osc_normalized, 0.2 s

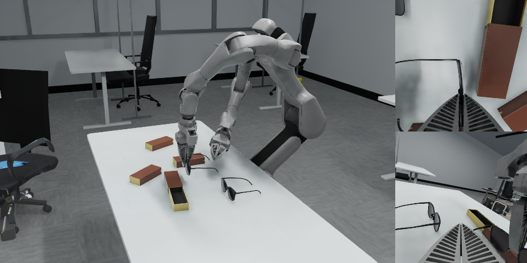R 315 112 106, 55 82 -17, 82 -49 29, 0. L 450 70 85, 0 -16 -99, 100 -3 1, 5. Camera 983 1685 861, -32 -88 -34, -94 35 0

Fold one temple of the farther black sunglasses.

[0.000, 0.000, 0.000, 0.000, 0.000, 0.000, 1.00, 0.176, 0.272, 0.049, -0.118, -0.031, 0.283, 1.00]
